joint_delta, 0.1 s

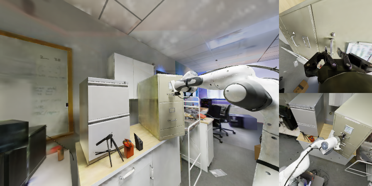R joints -13 -4 -18 -97 7 155 79, 626 -389 541, 79 -41 -46, 41 -21 89, 43. Camera 49 521 540, 81 -59 2, -59 -81 -3

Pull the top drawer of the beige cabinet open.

R500504499503503501498459
